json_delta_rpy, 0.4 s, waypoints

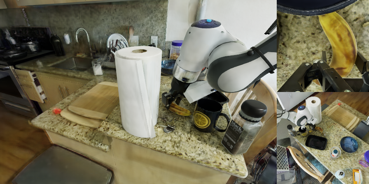R 547 189 24, 25 -6 -97, 14 99 -3, 53. Camera 248 589 388, 69 -50 -52, -60 -80 -3

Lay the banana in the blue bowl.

{"arm": {"position": {"x": 1.2, "y": 2.9, "z": -6.5}, "rotation": {"roll": 1.4, "pitch": -0.4, "yaw": 0.2}}}
